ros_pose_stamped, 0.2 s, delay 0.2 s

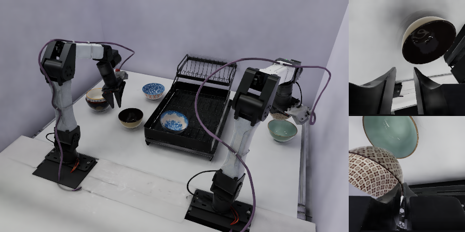R 411 -410 160, 26 -14 -96, -80 53 -29, 4. L 290 255 108, 5 -25 -97, 18 -95 26, 30. Camera -584 -359 820, 75 29 -60, 36 -93 0
right_pose: {position: {x: 0.4105, y: -0.4103, z: 0.1601}, orientation: {x: -0.470, y: 0.870, z: -0.125, w: 0.081}}
right_gripper: {position: 0.0043}
left_pose: {position: {x: 0.2902, y: 0.2551, z: 0.1079}, orientation: {x: 0.987, y: 0.091, z: 0.015, w: 0.128}}
left_gripper: {position: 0.0305}

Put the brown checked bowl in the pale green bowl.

right_pose: {position: {x: 0.4093, y: -0.4346, z: 0.1383}, orientation: {x: -0.427, y: 0.893, z: -0.132, w: 0.063}}
right_gripper: {position: 0.0000}
left_pose: {position: {x: 0.2887, y: 0.2555, z: 0.1072}, orientation: {x: 0.988, y: 0.093, z: 0.007, w: 0.126}}
left_gripper: {position: 0.0307}
